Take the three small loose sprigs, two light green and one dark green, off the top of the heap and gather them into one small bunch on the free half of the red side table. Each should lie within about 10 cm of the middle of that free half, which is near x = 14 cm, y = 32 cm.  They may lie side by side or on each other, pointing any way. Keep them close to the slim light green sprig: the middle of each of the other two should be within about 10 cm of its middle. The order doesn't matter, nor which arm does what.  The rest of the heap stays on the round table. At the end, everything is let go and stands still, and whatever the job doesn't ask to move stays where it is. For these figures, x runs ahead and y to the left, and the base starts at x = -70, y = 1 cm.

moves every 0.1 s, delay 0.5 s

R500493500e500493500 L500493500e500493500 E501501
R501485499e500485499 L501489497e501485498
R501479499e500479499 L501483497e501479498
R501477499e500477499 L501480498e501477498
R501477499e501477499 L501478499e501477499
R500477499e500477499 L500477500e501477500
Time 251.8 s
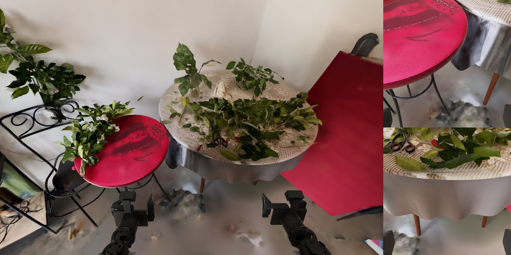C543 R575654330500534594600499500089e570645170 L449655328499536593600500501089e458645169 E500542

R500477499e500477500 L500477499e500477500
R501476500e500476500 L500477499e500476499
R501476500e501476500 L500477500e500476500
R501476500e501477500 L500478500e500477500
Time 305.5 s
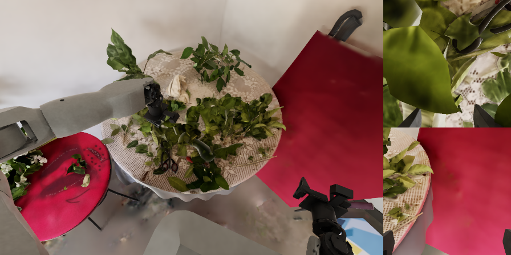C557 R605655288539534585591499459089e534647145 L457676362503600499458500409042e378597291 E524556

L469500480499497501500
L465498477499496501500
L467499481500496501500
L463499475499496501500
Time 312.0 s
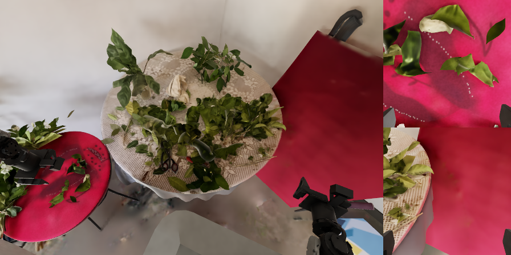C557 R605655288539534585591499459089e534647145 L359672303503600501498501400084e359514270 E524556

hold
hold
hold
hold
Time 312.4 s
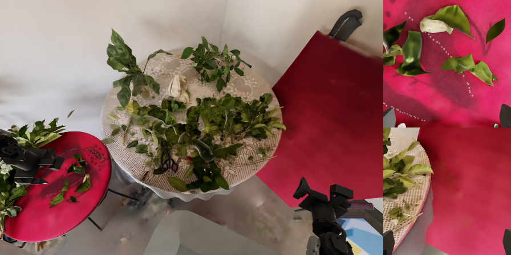C557 R605655288539534585591499459089e534647145 L359672303503600500498500400084e359514271 E524556

hold
hold
hold
hold
hold
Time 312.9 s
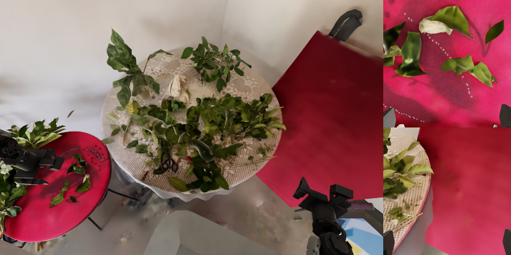C557 R605655288539534585591499459089e534647145 L359672303503600500498500400084e359514271 E524556

hold
hold
hold
hold
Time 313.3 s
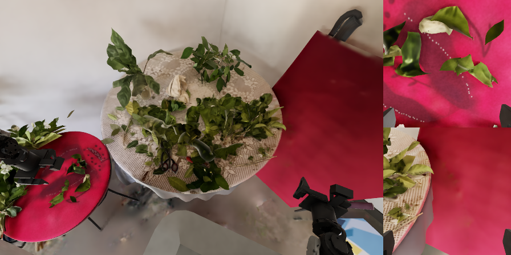C557 R605655288539534585591499459089e534647145 L359672303503600500498500400084e359514271 E524556

L500498500
L500498501
hold
hold
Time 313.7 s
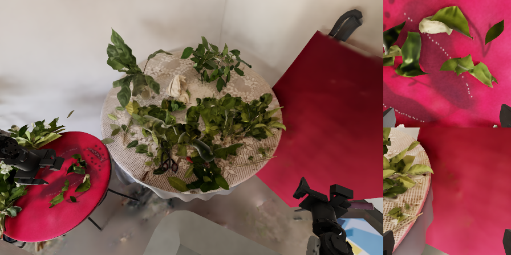C557 R605655288539534585591499459089e534647145 L359672303503600500498500400084e359514271 E524556

done
